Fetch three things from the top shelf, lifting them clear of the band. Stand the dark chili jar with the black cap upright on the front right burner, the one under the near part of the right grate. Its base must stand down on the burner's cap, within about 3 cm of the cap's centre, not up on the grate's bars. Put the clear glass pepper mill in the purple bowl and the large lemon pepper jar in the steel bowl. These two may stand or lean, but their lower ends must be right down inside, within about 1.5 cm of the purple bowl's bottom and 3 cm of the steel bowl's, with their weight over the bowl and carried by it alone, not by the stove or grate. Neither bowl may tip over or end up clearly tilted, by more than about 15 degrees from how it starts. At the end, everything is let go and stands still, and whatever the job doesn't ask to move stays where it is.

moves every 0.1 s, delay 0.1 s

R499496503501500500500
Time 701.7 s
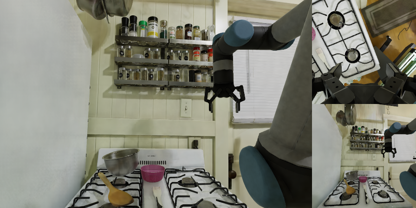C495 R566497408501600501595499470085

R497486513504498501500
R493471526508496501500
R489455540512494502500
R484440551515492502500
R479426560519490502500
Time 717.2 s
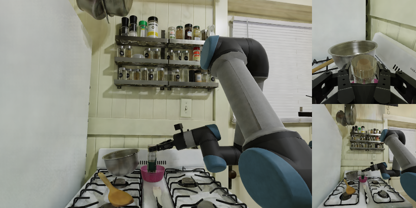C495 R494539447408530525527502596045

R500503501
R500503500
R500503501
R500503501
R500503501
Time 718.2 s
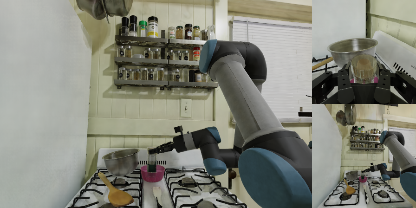C495 R494541447408530525527502596045

R500503500
R500503500
hold
hold
hold
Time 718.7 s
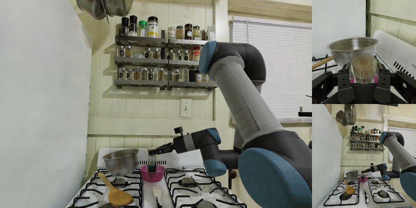C495 R494542447408530525527502596045

hold
hold
R500500501500500500528
R500500501500500500528
R500500501500500500528
R500500500500500500522
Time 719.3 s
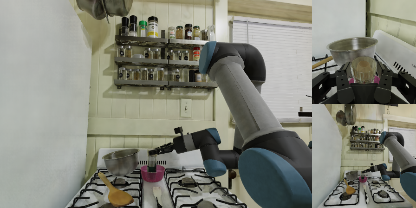C495 R494542447408530525527501596064

R500500500500500500509
hold
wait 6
R505497499
R510494497
R514491496
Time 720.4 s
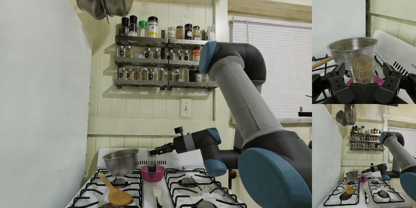C495 R496542446408530525527502596073

R513491496
R511489497
R510487497
R509485497
R510484497
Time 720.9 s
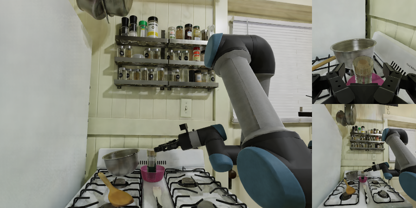C495 R501537445408530525527502596073

R506489497
R503494498
hold
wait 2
R500495503501501500500
R498482512501503499500
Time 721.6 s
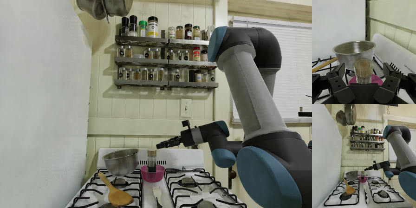C495 R502534445408529526527501596073

R495461523501505497500
R492435532501508496500
R490408534502511496500
R490382529503513498500
R491359516504515500500
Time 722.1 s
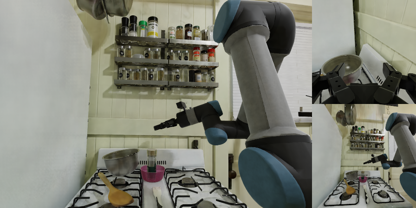C495 R499504457414533538540498592073

R494342498505516502500
R497394492503511502500
R501390477504511504500
R506378460504512506500
R505391463504510505500
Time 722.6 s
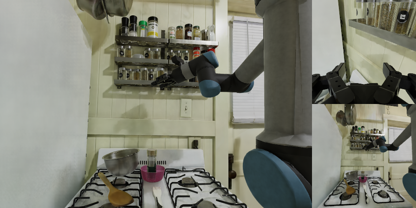C495 R499446452423527557558495581073

R510401453503510506500
R515403444503510507500
R514413448503508507500
R514433452503506506500
R513446457502505506500
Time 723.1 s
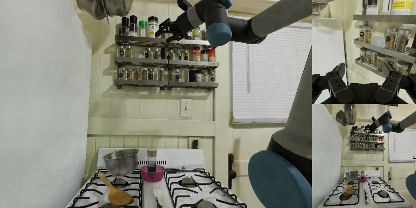C495 R504409432428518568568498573073

R514445455503506506500
R507475480501502503500
R502493495
R500498500
hold
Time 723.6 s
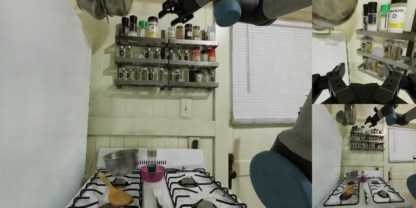C495 R508395421431513571572500570073

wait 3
R500497502
R499490508500501500500
R498480517
R496471527499502499500
R496464535499503499500
R495459541498503499500
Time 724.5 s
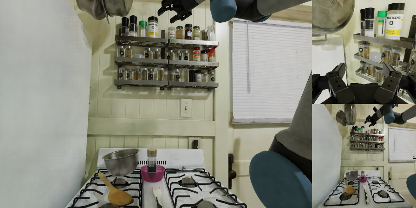C495 R506385429433514573573500568073

R494456546498503499500
R493456549498503499500
R493457552498504498500
R494461552498504498500
R494465551498504498500
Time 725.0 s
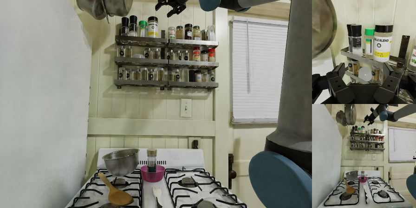C495 R504365450437517576577500564073

R495471548499503499500
R495476545499503499500
R495482541498503499500
R496487535498503499500
R497491528
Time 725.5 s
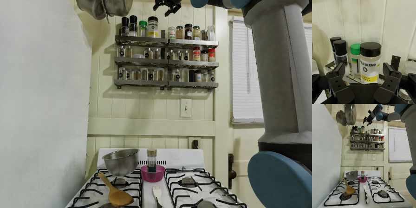C495 R502354470441520578580500560073

R498495521499501499500
R499497513
R500500507
R500501503
R500502502
